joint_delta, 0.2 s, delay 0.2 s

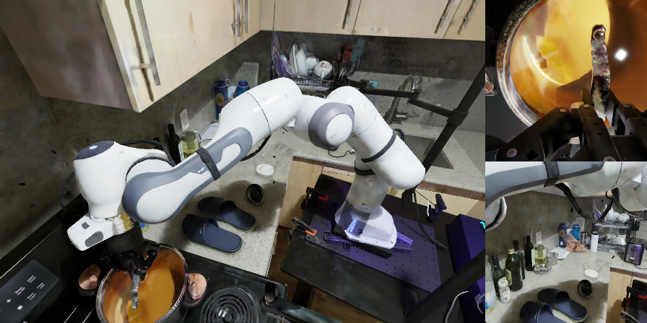R joints 36 46 19 -65 -2 112 -74, 481 603 235, -13 17 -98, -84 -55 1, 17. Camera 120 721 816, 37 -69 -62, -88 -47 0

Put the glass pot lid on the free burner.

R506488504565499429510483
